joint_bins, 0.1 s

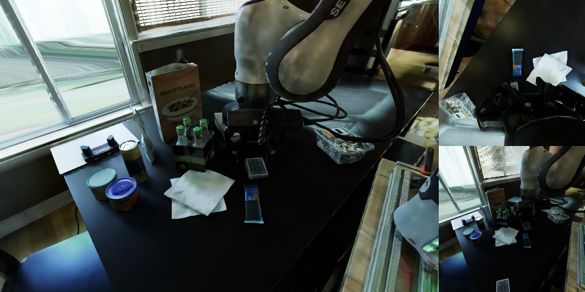R joints 15 -1 -1 -154 -2 152 71, 395 97 170, -2 -2 -100, 81 59 -3, 70. Camera 186 483 536, 51 -62 -60, -78 -62 -3

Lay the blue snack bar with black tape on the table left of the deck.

128 121 127 129 129 121 127 202
